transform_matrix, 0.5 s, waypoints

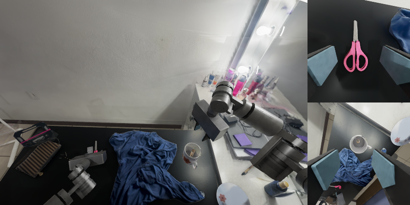R 448 -234 233, 5 1 -100, -91 -40 -5, 53. L 444 319 19, 61 13 -79, 21 -98 0, 73. Base. Camera 78 -1 821, 69 -2 -72, -1 -100 1
right matrix: 0.404 -0.914 0.047 0.448 -0.915 -0.404 0.012 -0.234 0.008 -0.048 -0.999 0.233; gripper: 0.053
left matrix: 0.767 0.211 0.605 0.444 0.167 -0.977 0.129 0.319 0.619 0.003 -0.785 0.019; gripper: 0.073
base: 0.000 0.000 0.000

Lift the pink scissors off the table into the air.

right matrix: 0.403 -0.914 0.047 0.448 -0.915 -0.403 0.012 -0.234 0.008 -0.048 -0.999 0.233; gripper: 0.054
left matrix: 0.769 0.209 0.604 0.443 0.164 -0.978 0.130 0.321 0.617 -0.002 -0.787 0.005; gripper: 0.074
base: 0.000 0.000 -0.001
